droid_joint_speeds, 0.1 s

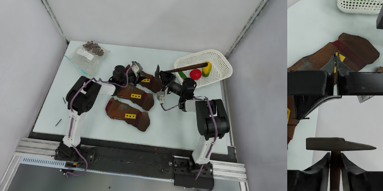R joints 11 112 49 55 -48 -95, 464 -103 163, 49 87 -9, 6 7 100, 20. L joints -24 132 73 45 32 8, 498 -3 72, 54 -82 -19, -84 -55 -1, 1. Camera -91 -43 955, 46 3 -89, 10 -99 2

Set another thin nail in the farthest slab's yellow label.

[0.00, 0.00, 0.00, 0.00, 0.00, 0.00, 1.00, 0.00, 0.03, -0.01, 0.04, 0.00, 0.00, 1.00]
